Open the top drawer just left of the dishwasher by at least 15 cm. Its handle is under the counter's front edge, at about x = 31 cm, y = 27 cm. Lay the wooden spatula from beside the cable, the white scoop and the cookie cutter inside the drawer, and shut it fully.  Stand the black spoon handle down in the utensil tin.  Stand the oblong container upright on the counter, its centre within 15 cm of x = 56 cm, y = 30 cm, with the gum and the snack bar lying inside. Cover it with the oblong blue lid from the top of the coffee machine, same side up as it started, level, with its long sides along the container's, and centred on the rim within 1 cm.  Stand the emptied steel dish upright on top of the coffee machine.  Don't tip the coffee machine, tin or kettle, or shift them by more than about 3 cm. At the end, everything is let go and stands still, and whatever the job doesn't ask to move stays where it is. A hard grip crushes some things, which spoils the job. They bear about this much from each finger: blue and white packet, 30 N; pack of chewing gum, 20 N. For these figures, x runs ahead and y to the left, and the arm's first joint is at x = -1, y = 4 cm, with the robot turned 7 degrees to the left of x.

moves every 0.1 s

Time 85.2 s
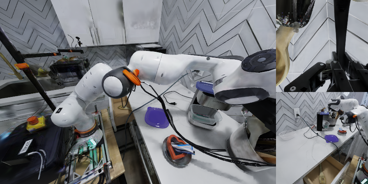C535 R647565293583555494510496599015e482545330

R495513501
R495512501
R495512502
R494512502
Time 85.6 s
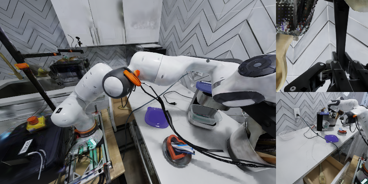C535 R646568293584555493510497599015e482545331

R494513502
R494514502
R494513502
R494512502
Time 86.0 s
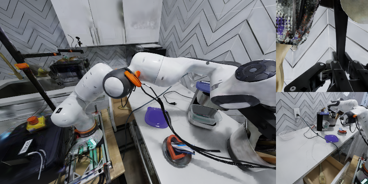C535 R646571293584555494510497599015e482546331

R494512502
R494512502
R494510502
R494507503
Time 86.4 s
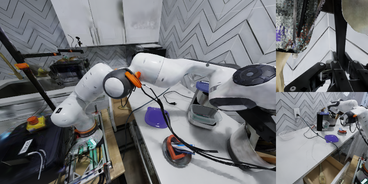C535 R646573293584554493510497599015e482546331

R494506503
R494506503
R494506503
R494506503
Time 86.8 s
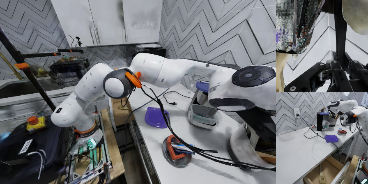C535 R646574293584553493510497599015e482546331

R494506503
R494505503
R494505503
R495504503
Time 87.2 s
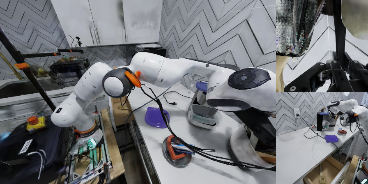C535 R645574294585552494509497600015e481544331

R496503502
R498502501
R500502501
R500502500
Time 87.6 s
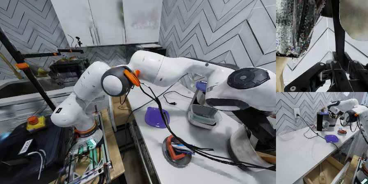C535 R645575294585553494509497600015e481543332

R501502500
R501502500
R501502500500499500519
R501502500500499500519
R501502500500499500519
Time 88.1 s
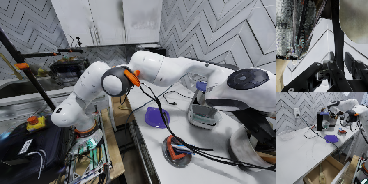C535 R644576294584553494509497600028e481543332

R501499500500499500510
R502496500
R502495499
R502495499
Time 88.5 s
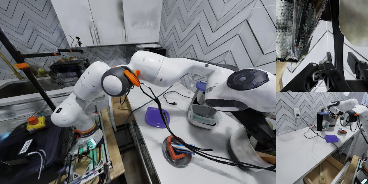C535 R644576294584554495508497600034e481543332

R502495499
R502496499
R501498499
hold
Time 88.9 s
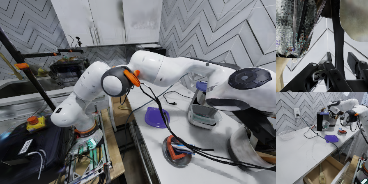C535 R644575294584553495508497600034e481543331

hold
R499499500
R498497500
R492492501
R487487501
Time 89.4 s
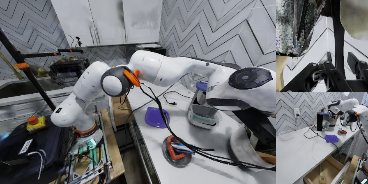C535 R644574294585553495508497600034e480542331

R478482501
R470479502
R460477503
R452477505502501502500
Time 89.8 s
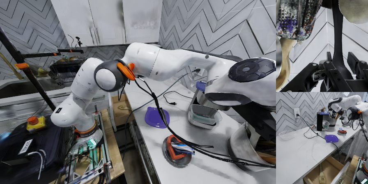C535 R639566294585552496507496600034e476535332

R445479506503501504500
R441482507504501505500
R443487507504501506500
R440495508506500508500
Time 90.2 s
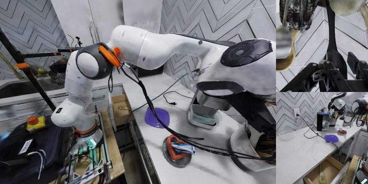C535 R628558295584554498507492599034e465524333

R437501508507500510500
R437505507508500511500
R436511509510501513500
R436516511511501514500
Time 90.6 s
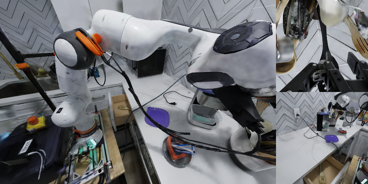C535 R616556298580559504505486599034e455516333

R436520513512501514500
R450518509508502511500
R450519509509502511500
R449521510510502512500
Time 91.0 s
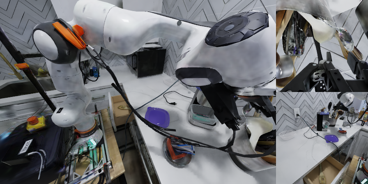C535 R602559302573566513505475597034e444510333

R445524511511502514500
R454519507508502512500
R452519508509502512500
R450520509510502512500
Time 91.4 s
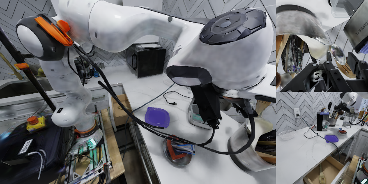C535 R591563306566572522506466594034e437507332

R445523510511502514500
R454519506508502511500
R452519506509502512500
R450521507510502513500
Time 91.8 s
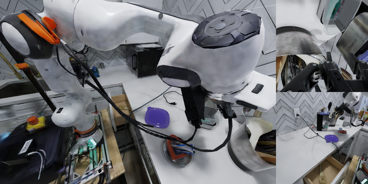C535 R580567310559575530507458590034e430505331

R447523508511502515500
R455529507513502516500
R464533507514502518500
R488537502514503518500
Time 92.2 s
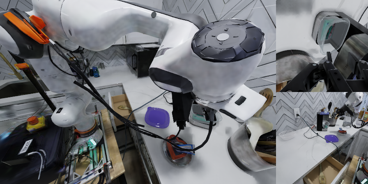C535 R569573314548577542511447584034e428504330

R510538499513503516500
R525536495511503514500
R534534491509503513500
R534530490507503511500
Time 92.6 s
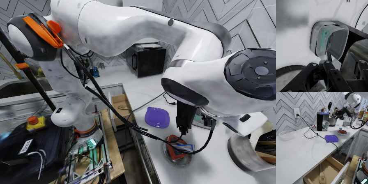C535 R572580316539576552516439578034e438507330

R531525489505504510500
R525520489504504509500
R520516490503504508500
R516513490503504507500
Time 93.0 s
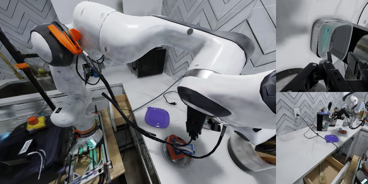C535 R579585315535576555518437575034e448512329

R511510490502504506500
R510510491502504506500
R509511491502504506500
R510512492502504506500
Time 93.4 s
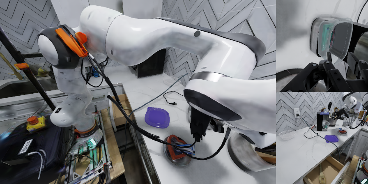C535 R582585315534575557519435574034e452514328

R511513491502504507500
R509512492501505506500
R507511492501505506500
R504509493500505505500
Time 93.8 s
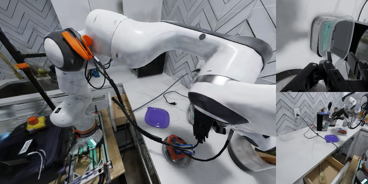C535 R583587315533575558520435573034e455516328

R503508493500504505500
R502507493500504505500
R501508492500504505500
R501508493500504504500
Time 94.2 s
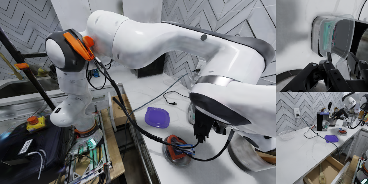C535 R584587314532575558523435572034e455516327

R500506494500503503500
R500504496
R499501498
hold
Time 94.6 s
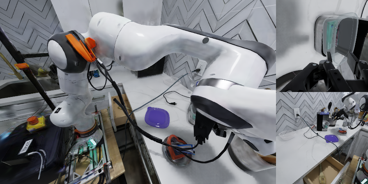C535 R584589313532576557526435572034e456517327

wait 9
R501502502
R503505504499499499500
R508513509499499498500
R512522514499498497500
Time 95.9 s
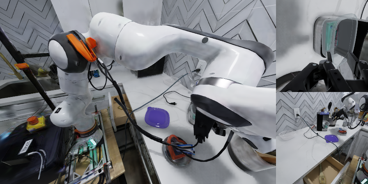C535 R585589315531576557525436572034e457517328

R517530517498499496500
R520534517498499495500
R519527514499500495500
R517523512501500495500
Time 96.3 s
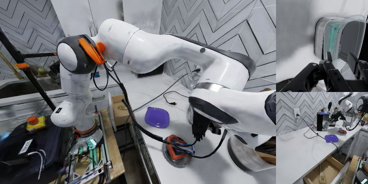C535 R587597319530577556523437574034e459519329

R515518510501501495500
R514516509501501495500
R512512507501501496500
R512511507502501496500
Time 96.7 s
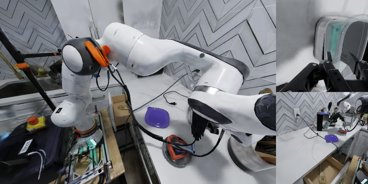C535 R589601322530577556523438575034e461520330

R511510506502501496500
R512510505502501496500
R512511506501501496500
R512509505501501496500
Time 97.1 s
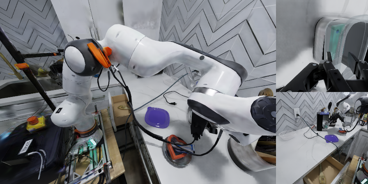C535 R590603324530577556523437574034e462521330

R512509505501501496500
R512508504501501496500
R511507503501502496500
R511506502501502496500
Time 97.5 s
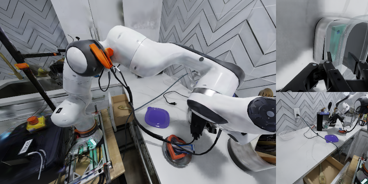C535 R591605325530577556523438575034e463522331

R510504501501501496500
R509504501502501496500
R509503501502501496500
R509503501502501496500
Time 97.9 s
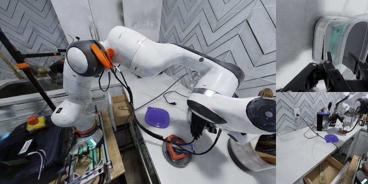C535 R592605325531577556522437574034e463522331

R507504500501501497500
R505503499
R502501499
hold
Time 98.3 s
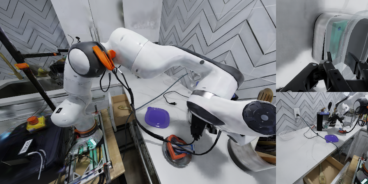C535 R593606325533576556521436574034e464523331

R500498499
hold
hold
R500498501
R500498501
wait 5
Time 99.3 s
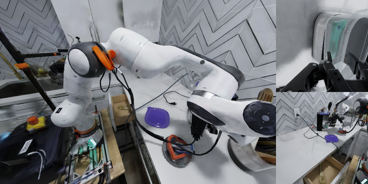C535 R594606325534576556521436574034e464523331

R499500500500500500466
R499500500500500500466
R499500500500500500470
R499500500500500500479
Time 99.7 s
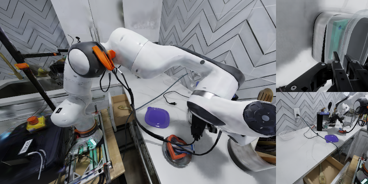C535 R594606325534576556521436574009e464523331

R499500500500500500488
R499500500500500500493
R499500500500500500493
R499500500500500500493
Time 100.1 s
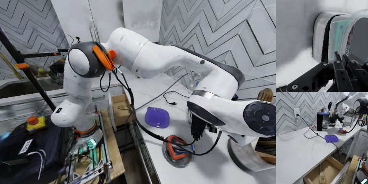C535 R594606325534576556521436574007e464522330

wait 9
R498497499
R497494498
R492489492
R487486485
R478487475
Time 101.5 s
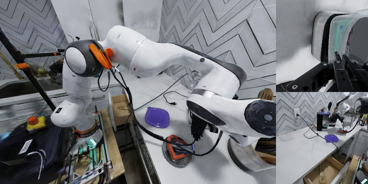C535 R593603323535575556521435573007e463521330

R470490468
R470494471
R468496470
R466498470499498502493
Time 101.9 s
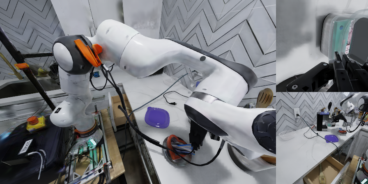C535 R586600313536574556521435573007e458518327

R468499472499498502493
R464499471499498502493
R461498471499498502493
R466498477499498502493
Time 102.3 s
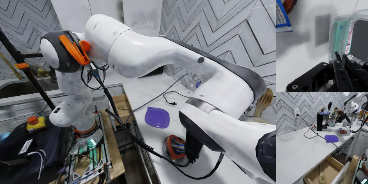C535 R577600303537575555522435573007e453515326

R462495491499500503493
R457492503498502503493
R456490519497503503493
R457489529496505503493
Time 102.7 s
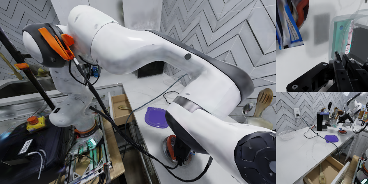C535 R567598303537576554523436573007e445511326

R458488537496507504493
R468491530497506503493
R468492530497506503493
R468493529497507503493
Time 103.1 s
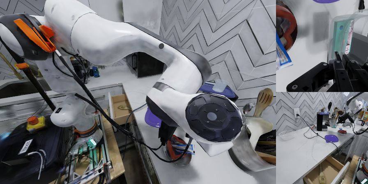C535 R558595313538577551528438573007e431505329

R466493532496508504493
R472493527497506503493
R471491528497506502493
R470491528497507502493
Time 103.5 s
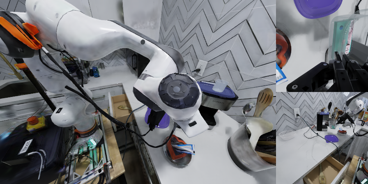C535 R550593322539579547533440573007e418503331

R467491531496508503493
R473492526497507503493
R473491528497507502493
R472491528497508502493
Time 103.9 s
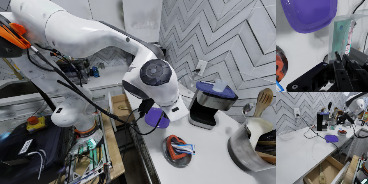C535 R543591331540581543539443572007e406503332

R470491532496508502493
R476493525497507502493
R478493527497506502493
R480495529497507502493
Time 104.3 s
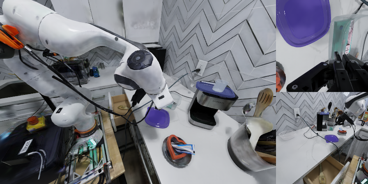C535 R535589341541582539543445572007e395504334

R480496534497507502493
R485497525497506502493
R487497527497506501493
R489497529497506501493
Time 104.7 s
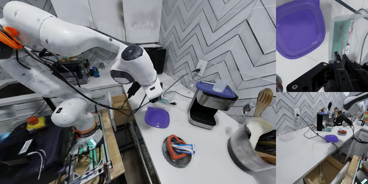C535 R531589351542584536546447571007e389505336

R489498536497507501493
R492499529497505501493
R492499531498505501493
R492498533498506502493
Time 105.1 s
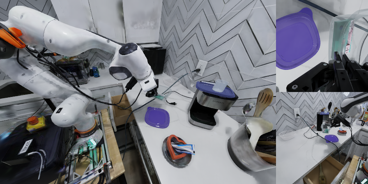C535 R527589361542585532549448570007e384507338

R491498539498506502493
R494498532498505501493
R493498534498505501493
R493498536498505501493
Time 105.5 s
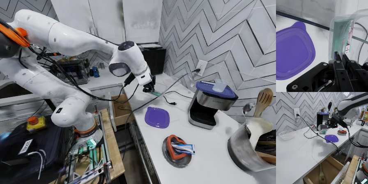C535 R524589373542586529553450569007e381508341

R492498542498506501493
R494497534498505501493
R494497536498505501493
R494496537499505501493
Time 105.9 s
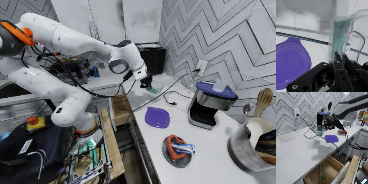C535 R520590384543587526556452568007e379509344

R494496543499506501493
R497494535499505501493
R498498536499504501493
R498502537499505501493
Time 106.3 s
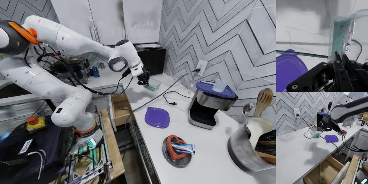C535 R517590394543587524558453567007e378510346

R499505536499505501493
R499516535499504501493
R500525532500503501493
R503526525
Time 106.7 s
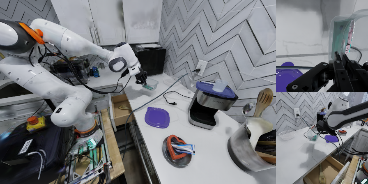C535 R513595404544587521560454566007e379510349

R503534521
R503536518
R503534517
R503531515
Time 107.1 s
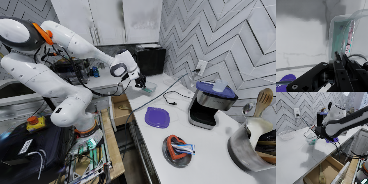C535 R512606407544588520560455566007e384508351

R504526514
R505522513
R505518512
R505514511
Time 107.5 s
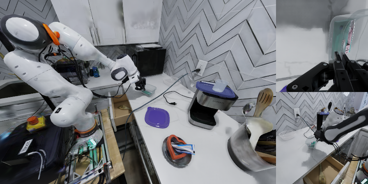C535 R512612409544588520560455566007e389507352

R505512510
R505511509
R505510509
R505510509
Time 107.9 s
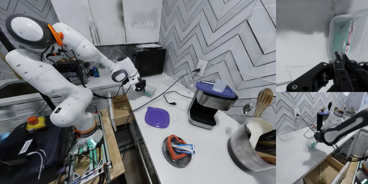C535 R512615409544588520561455566007e392506353

R505509509
R505506509
R505504509
R504504508
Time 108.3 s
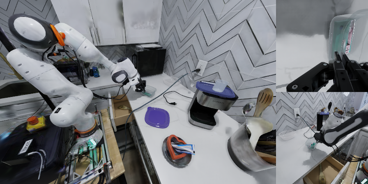C535 R512616409544587520560454565007e393506353

R504504508
R503504508
R503504508
R503503508
